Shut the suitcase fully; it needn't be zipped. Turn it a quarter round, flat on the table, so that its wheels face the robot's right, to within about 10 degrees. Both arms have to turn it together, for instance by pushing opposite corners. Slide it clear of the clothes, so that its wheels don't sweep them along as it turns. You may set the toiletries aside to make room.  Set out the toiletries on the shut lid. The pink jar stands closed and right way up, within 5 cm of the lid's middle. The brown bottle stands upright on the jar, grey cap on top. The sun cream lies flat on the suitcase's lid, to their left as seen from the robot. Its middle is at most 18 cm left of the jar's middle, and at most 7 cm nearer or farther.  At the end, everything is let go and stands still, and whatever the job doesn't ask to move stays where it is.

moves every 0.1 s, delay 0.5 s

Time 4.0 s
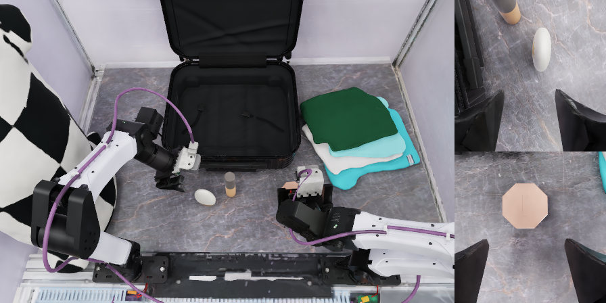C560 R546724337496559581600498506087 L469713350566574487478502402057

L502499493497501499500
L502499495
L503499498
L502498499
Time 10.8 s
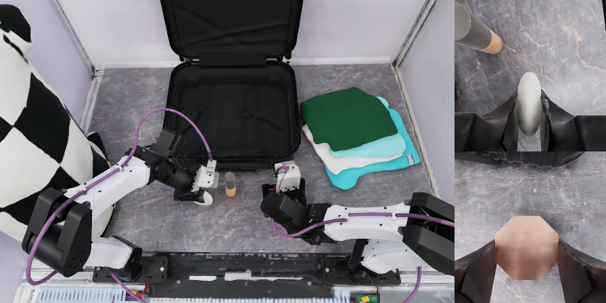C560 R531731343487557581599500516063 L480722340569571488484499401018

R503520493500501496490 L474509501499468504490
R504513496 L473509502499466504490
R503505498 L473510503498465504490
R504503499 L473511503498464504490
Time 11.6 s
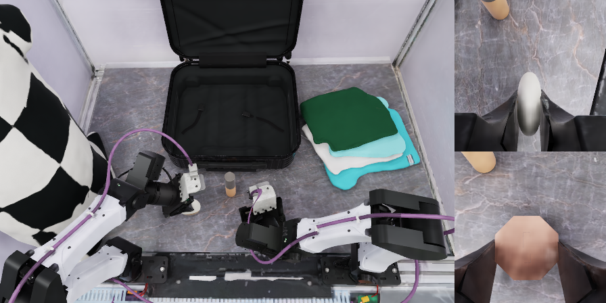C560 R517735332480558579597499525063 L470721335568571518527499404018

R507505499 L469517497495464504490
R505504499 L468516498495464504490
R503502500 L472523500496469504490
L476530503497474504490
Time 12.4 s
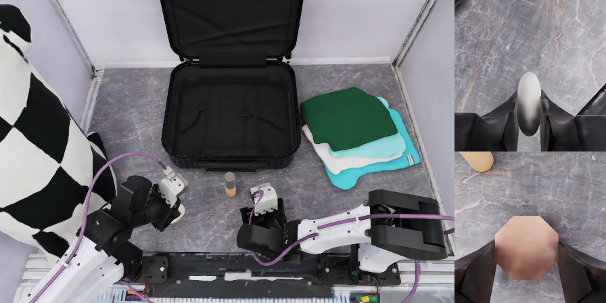C560 R518736331481558579597499525063 L460721332553570548568498427018

L492504509502492502490
L493504509503492502490
R501501500500500499524 L493504508503493502540
R501501500500500499524 L495503507502495502540
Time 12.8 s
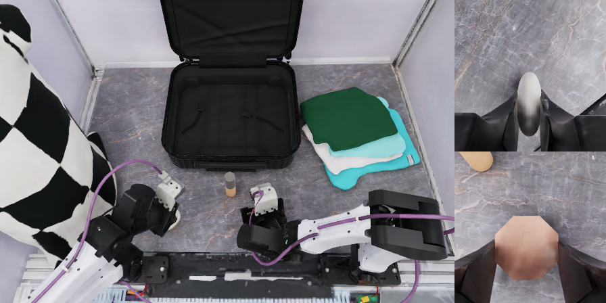C560 R518736331481558579597499525063 L457727331546573550576497435018

R501500500500500499523 L496502506502497501540
L498501504501498500510
L500501501500500500506
hold
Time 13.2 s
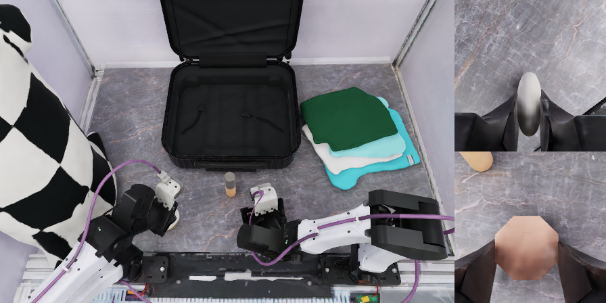C560 R518736331481558579597499525063 L456728332543573553579497439021

hold
hold
hold
R500487496 L499485497
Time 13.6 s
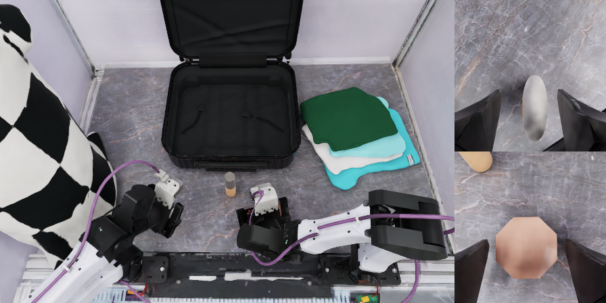C560 R519736331481558579597498524086 L455728333541573555581499441063

R500474493 L497470494
R501458491 L495454492
R498444492501500504500 L494442491
R508443507504500505493 L493442488
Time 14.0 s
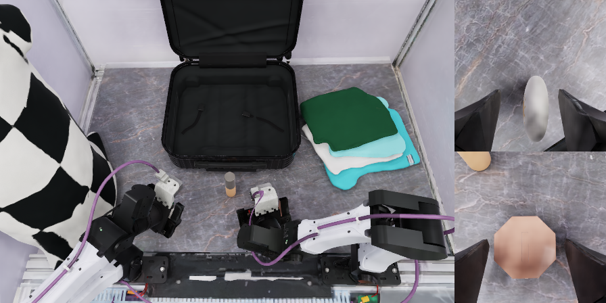C560 R519736331481558579597498524086 L455728333540573555581499441064

R521449522506500503493 L491447484497500502500
R529460532507500501486 L506467490497499502495
R530467537508499499491 L521485497498498502495
R526478531507496497494 L532500503499497501500
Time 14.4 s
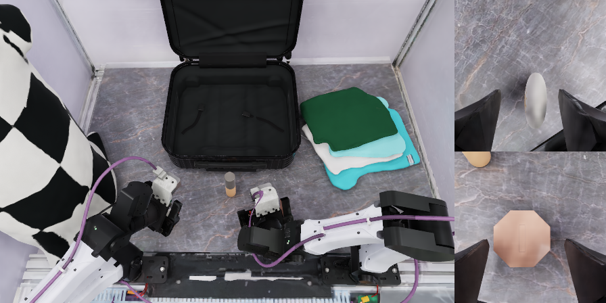C560 R520731329481559579597496526086 L455720333541572556581499442064

R518481528506493498494 L535503513502492499500
R512479527505491501494 L537500522505489496500
R509476528505491503495 L540501525507489494500
R502481520504491503500 L532500520506491494500
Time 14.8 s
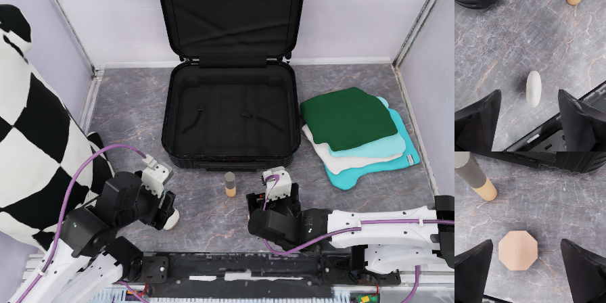C560 R526713337481551584598502522071 L457705331543571555579499439060

R500480519505490503500 L533502519506492493495
R500480521506489503500 L536500519507492493495
R505476526507490505500 L542503520507493493500
R502478522506491506500 L535502516506495495500
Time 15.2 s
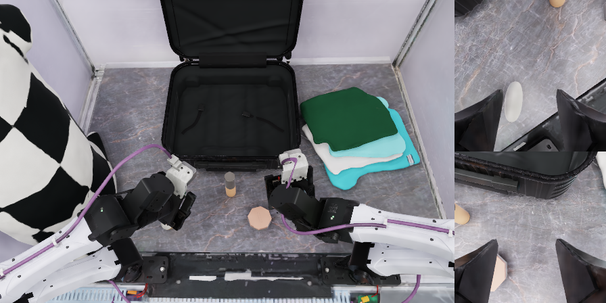C560 R534708346483547586598497521066 L466708332540574554580501440059

R500475522507489506495 L531499515506495494500
R499473524508488505495 L530492515507495492500
R502468529509489506500 L532491515507495492500
R504461532511490507500 L525491512505496494500
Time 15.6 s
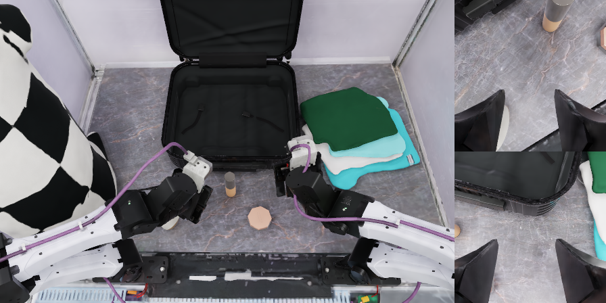C560 R539703353482545588597496522065 L476712337538572559583501445055

R498457530512488508500 L518486509505497494500
R494454528513488508500 L513479507505498493500
R491456525513488508500 L511477506505498493500
R488461519512488507500 L510479505504499494500
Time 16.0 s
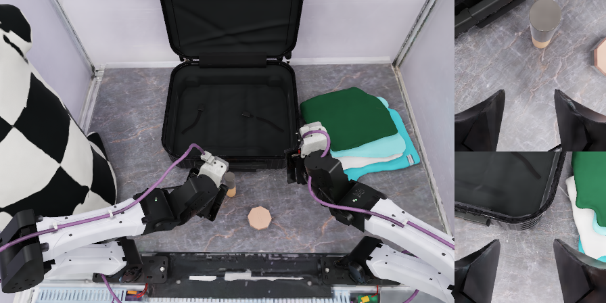C560 R547700362481542589597496522061 L485717341535571561585503447055

R489464517511489506500 L509479504504499494500
R489464516511490506500 L508482504504499495500
R490464516511492506500 L504488502503499497500
R490464515512492506500 L501495501
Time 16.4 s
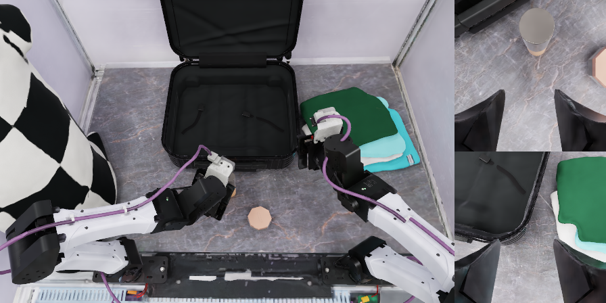C560 R552696368480539590597497523061 L487719342535570562586503449055

R491465514512492506500
R492465514511493505500
R492465515511493505500
R490466513511493505500
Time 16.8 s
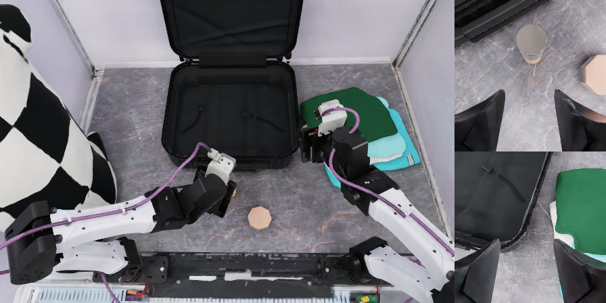C560 R553693372476537590596498527061 L490715343537567565586501449055

R490468510511493505500
R489470508510494505500
R489471508510494505500
R489471507510494504500
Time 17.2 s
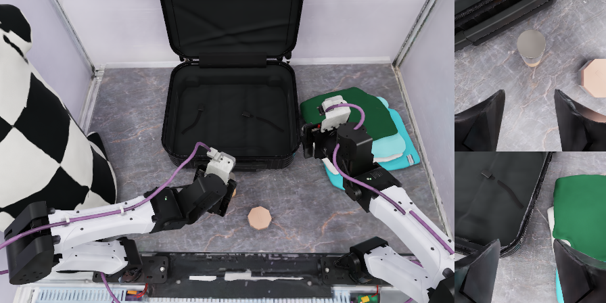C560 R554692374475536590596499528061 L490714343537566566587501450055

R489471507510494504500
R491473507509495504500
R493479505507496503500
R497489503504498502500
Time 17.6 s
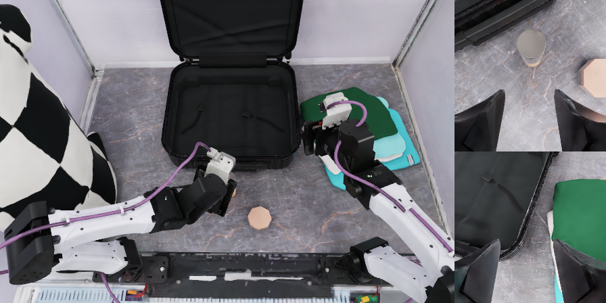C560 R554691375474535590596499528061 L490714343537566566587501450055

R498497501
hold
R501503499
R501503499
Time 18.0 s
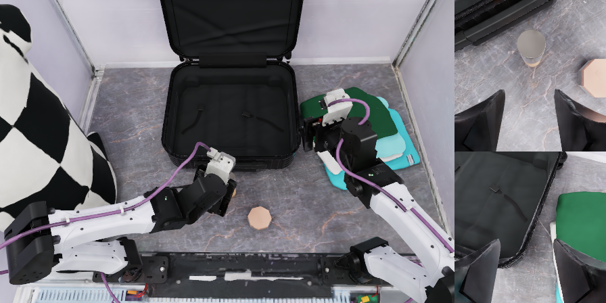C560 R552685377469528591595500532061 L490714343537566566587501450055

R501504499
R501503499
R501503499
R501503499
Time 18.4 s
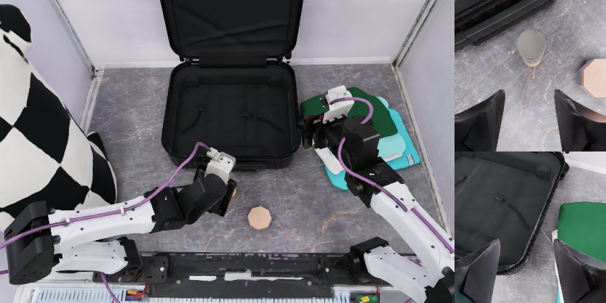C560 R551683377467525591594500534061 L490714343537566566587501450055

R501503499
R501503499
R501503499
R501503499
R501503499
R501503499
R500502500
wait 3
L506508508
L513515516
L518521523
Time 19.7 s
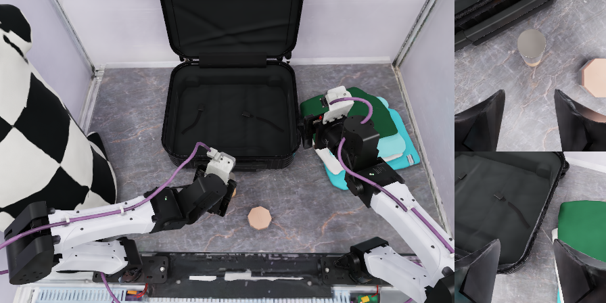C560 R551683377467526591594500534061 L490714343537566566587501450055

L522519527501501497500
L520507521502502495500
L520501519503502493500
L520499518503503493500
L519501520503502494500
L517503520503502495500
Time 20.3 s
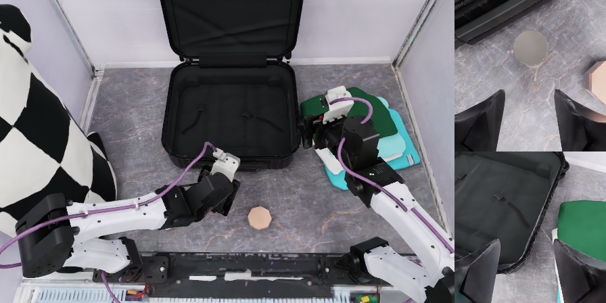C560 R551683377467526591594500534061 L491721346533569564587504451055

L515498517503502495500
L514493513504502495500
L512490510504502495500
L510490508503502495500
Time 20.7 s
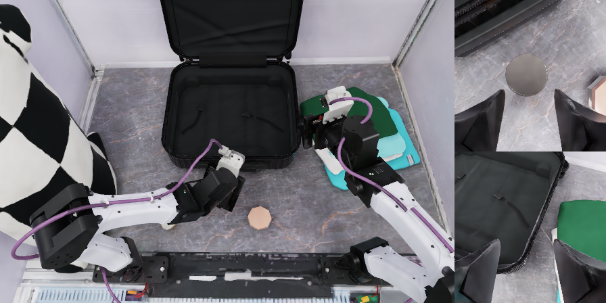C560 R551684377468526591594500533061 L495726351534570563587502451055

L508492507503501496500
L507493506502501497500
L507492506503501497500
L506493506502501497460
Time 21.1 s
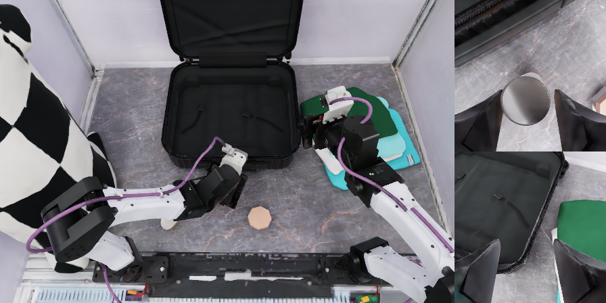C560 R551684377468526591594500533061 L496728353535569564587502450055

L504495504502501498460
L502498502501500499460
L501499501501500499471
L501499501500500499472
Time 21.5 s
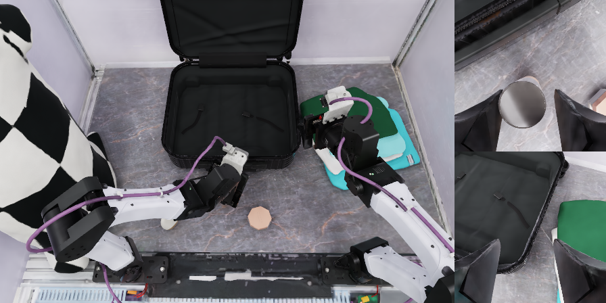C560 R551684377468526591594500533061 L497727354536568564587501450055

L501499500500500499472
L501494500
L500489501
L500485501
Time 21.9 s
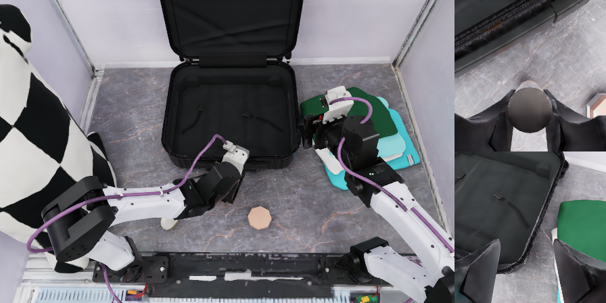C560 R551684377468526591594500533061 L498726355537567564586501449030

L500482500
L498485499
L496489498
L495493497
L495495497
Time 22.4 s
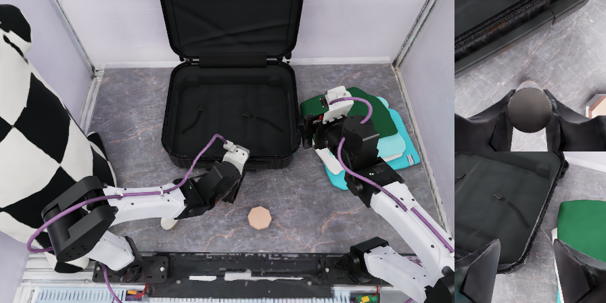C560 R551684377468526591594500533061 L499725355538566564586500449030

L496494498
L497494498
L497494499
L499496499
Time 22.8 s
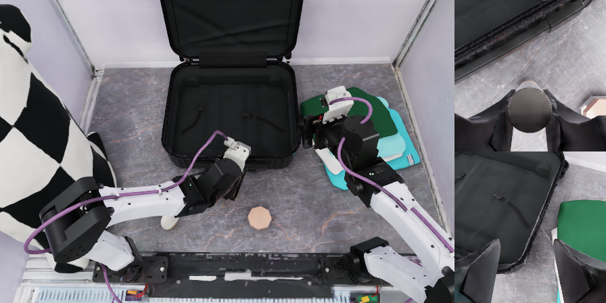C560 R551684377468526591594500533061 L500723356538566565586500449030

hold
hold
hold
hold
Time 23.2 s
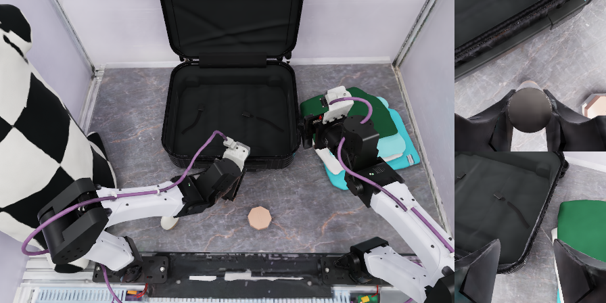C560 R551684377468526591594500533061 L499722355538566564586500449030

L497501488500503500490
L493501476500505500490
L489502463500509500490
L483508452499511502490
